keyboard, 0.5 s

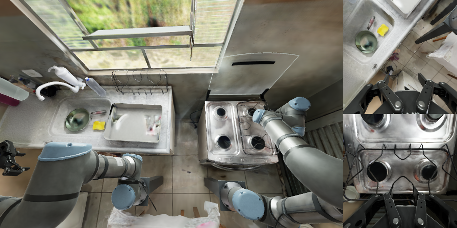R 592 960 289, 3 100 -1, 4 1 100, 62. L -829 700 31, 0 100 -1, 62 0 -79, 88. Camera 1083, -8 93 37, 100 8 0

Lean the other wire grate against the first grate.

R> a49 r44 w2 k1 l19 x40
